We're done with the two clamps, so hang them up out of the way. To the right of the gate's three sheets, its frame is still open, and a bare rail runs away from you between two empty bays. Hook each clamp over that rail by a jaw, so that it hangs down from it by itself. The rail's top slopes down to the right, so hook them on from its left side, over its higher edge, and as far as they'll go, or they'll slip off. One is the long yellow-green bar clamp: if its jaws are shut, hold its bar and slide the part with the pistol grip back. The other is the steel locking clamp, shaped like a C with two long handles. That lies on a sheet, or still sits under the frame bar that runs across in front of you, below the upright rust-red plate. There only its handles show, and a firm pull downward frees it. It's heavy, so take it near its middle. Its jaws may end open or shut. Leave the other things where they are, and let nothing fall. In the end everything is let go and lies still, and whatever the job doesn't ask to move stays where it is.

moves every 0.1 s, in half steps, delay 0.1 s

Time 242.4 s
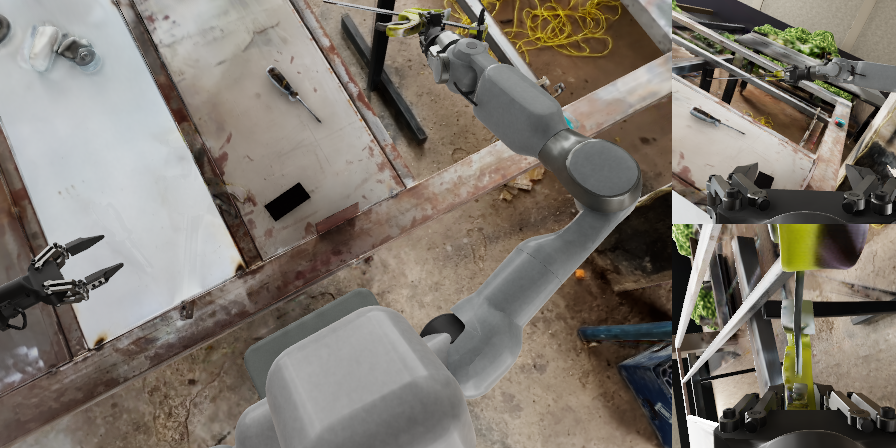C574 R557741452488554584501584446028e607669313 L406690295576533557565460436088e383653172

R481494497
R485494499
R488494501
R488492501
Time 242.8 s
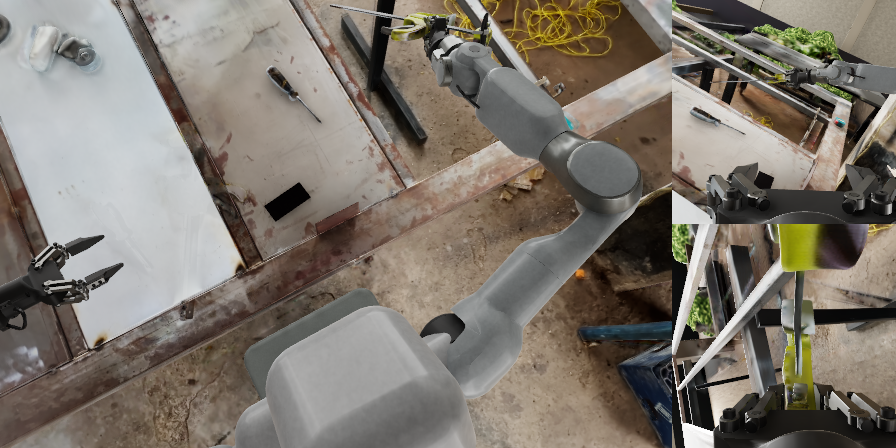C574 R556741452487553584502584446028e608670313 L406690295576532557565460436088e383653172

R491494500
R494498499
hold
hold
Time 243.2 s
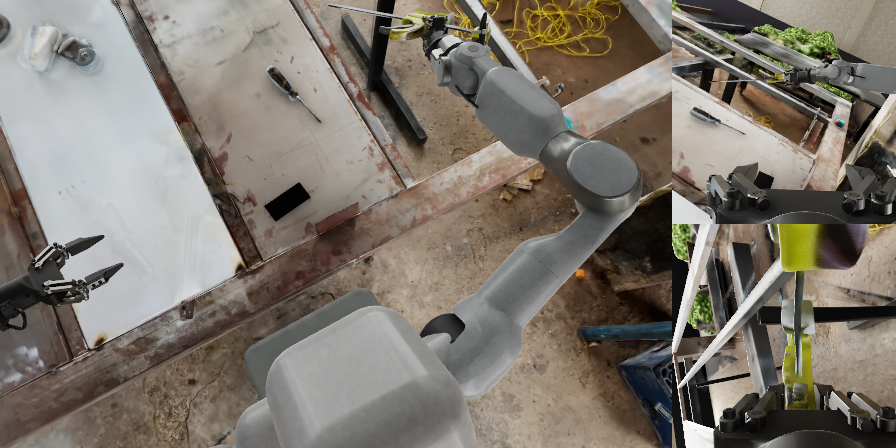C574 R555740452486553584503585447028e606669314 L406690295576532557565460436088e383653172

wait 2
R509530496495500493490e489496508
R537608481480502474490e463488528
R586708457462502447490e427486554
R638768425449502421490e389496575
R599674444465502446490e421502551
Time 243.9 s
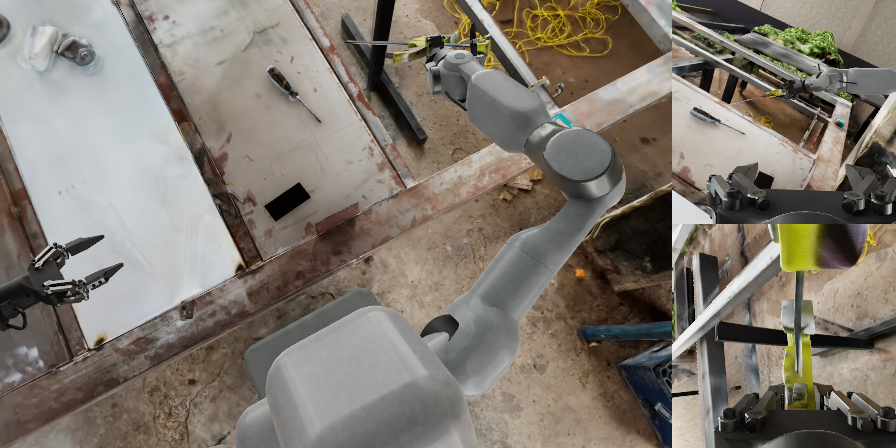C574 R569772444507571570526567430028e595668321 L406690295576532557565460436088e383653172

R616650438468500440490e406518555
R651650430463496420490e368538567
R684660406456494403490e343568572
R649606426465488412490e355584553
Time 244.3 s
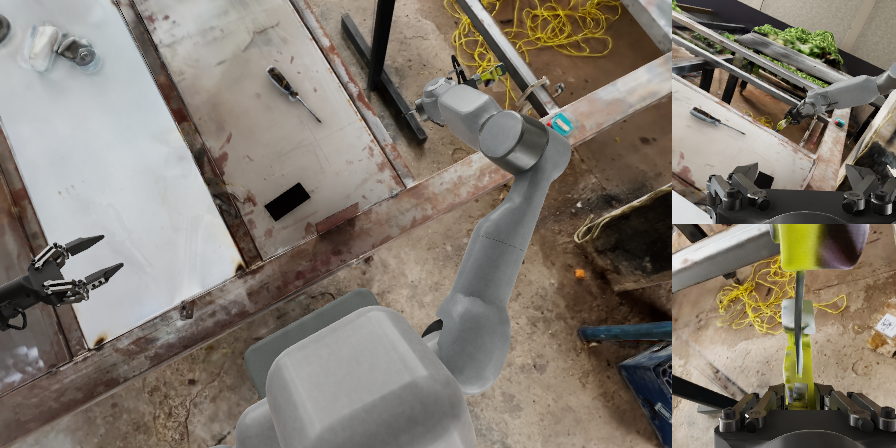C574 R596801430543574552551528419028e574674332 L406690295576532557565460436088e383653172

R595550464477486432490e381576533
R553522485486490457490e424556517
R528508494495496479490e466528505
R517500498499500493490
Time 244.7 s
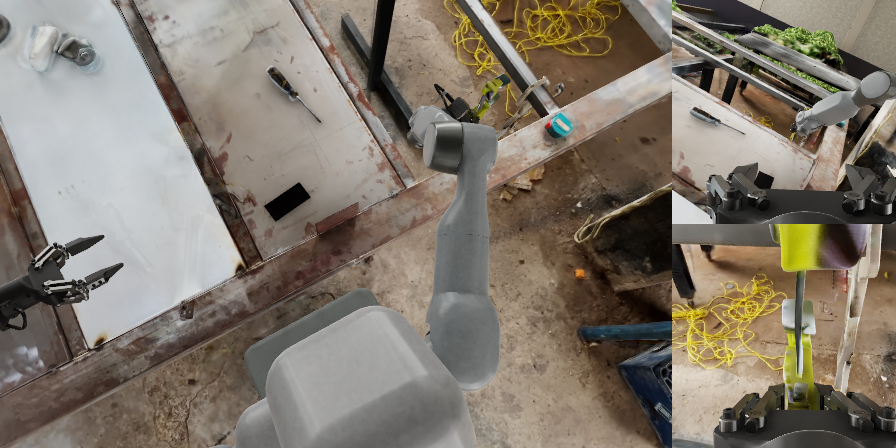C574 R606809426560564549562502422028e557684338 L406690295576532557565460436088e383653172

R518496496
R519496494
R519496494
R519494494
R513496496
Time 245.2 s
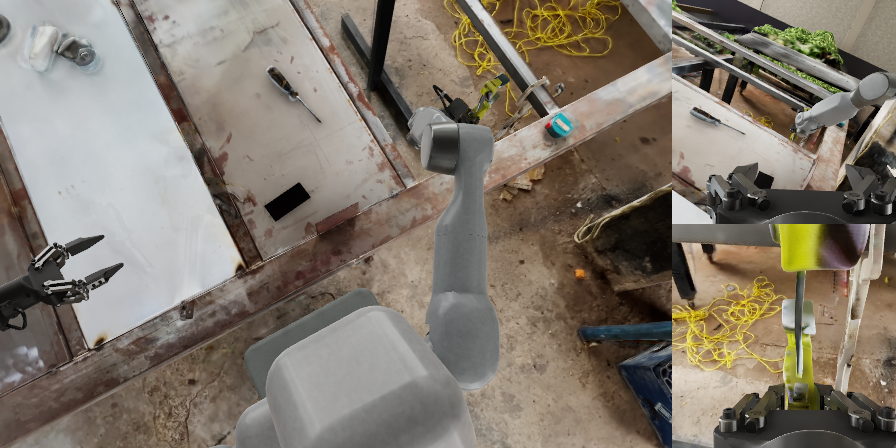C574 R607808426561563549562501422028e556685338 L406690295576532557565460436088e383653172

R508498497
R504500500
hold
hold
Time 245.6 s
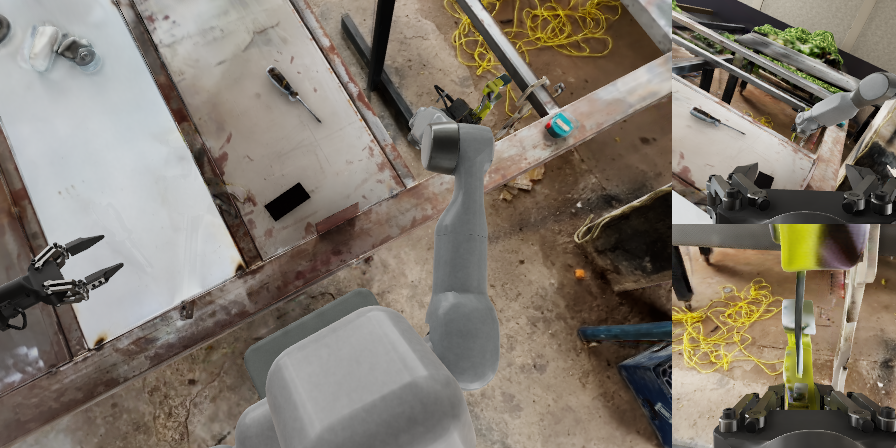C574 R608808426561563549562501421028e556685338 L406690295576532557565460436088e383653172

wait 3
R509500505
R515500510
R521500516501500498490
R522500518
